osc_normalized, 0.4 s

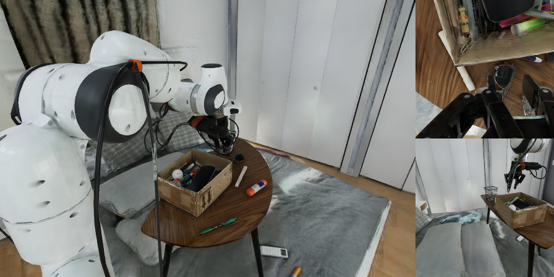R 615 80 142, 18 4 -98, 13 99 6, 38. Camera -52 -343 590, 72 53 -45, 57 -82 -5

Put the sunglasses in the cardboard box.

[0.280, 0.001, -0.201, -0.043, -0.021, -0.024, -0.45]
